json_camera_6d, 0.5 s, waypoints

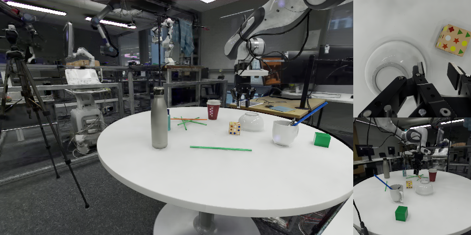R 355 -64 911, 3 100 7, -99 4 -9, 40. Camera 312, 1 -97 -26
{"arm": {"position": [0.355, -0.064, 0.911], "rotation": [0.096, 0.062, -0.994, -0.995, 0.039, -0.093], "gripper": 0.040}}

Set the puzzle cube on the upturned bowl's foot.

{"arm": {"position": [0.304, -0.024, 0.872], "rotation": [-0.236, 0.260, -0.936, -0.972, -0.071, 0.225], "gripper": 0.087}}
